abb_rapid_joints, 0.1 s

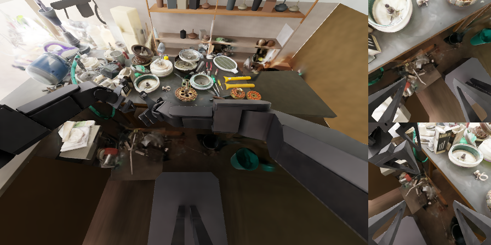R joints -52 0 91 -81 -56 -29 32, 540 206 156, 45 62 -64, 81 -58 0, 99. L joints 41 -56 -55 82 63 -15 -54, 589 340 155, 34 -24 -91, -57 -82 0, 99. Torso joints 20. Base. Camera 216 25 600, 50 0 -86, 0 -100 0
T_ROB_R: MoveAbsJ [-52.3,0.4,91.0,-81.0,-56.3,-28.7,32.5], vmax, fine, tool0;
T_ROB_R: g_MoveTo 99.3;
T_ROB_L: MoveAbsJ [41.3,-56.0,-55.2,81.8,63.3,-14.7,-54.0], vmax, fine, tool0;
T_ROB_L: g_MoveTo 98.9;
Set_torso [20.0];
Set_base [0.0,0.0,0.0];

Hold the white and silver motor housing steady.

Set_base [10.0,0.0,0.0];
